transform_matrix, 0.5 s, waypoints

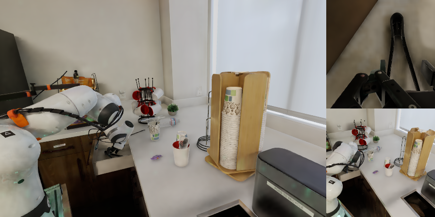R 426 588 -131, -29 53 -80, 95 26 -17, 58. Camera 135 -560 521, 55 79 -27, 81 -58 -6
matrix: -0.113 0.951 -0.288 0.426 0.809 0.256 0.529 0.588 0.577 -0.173 -0.798 -0.131; gripper: 0.058

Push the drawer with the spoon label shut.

matrix: -0.295 0.908 -0.296 0.387 0.801 0.404 0.442 0.587 0.521 -0.107 -0.847 -0.028; gripper: 0.018
